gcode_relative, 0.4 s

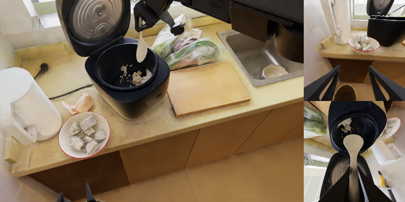R 659 -45 350, 28 39 -88, -70 71 9, 16. L 307 253 89, 97 7 -24, 7 -100 0, 70. Camera 113 71 773, 54 -15 -83, -27 -96 0

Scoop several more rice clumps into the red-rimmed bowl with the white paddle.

T1 G91 G1 X-9.8 Y-4.1 Z-6.4 A-7.3 B-4.4 C24.3 S0.0
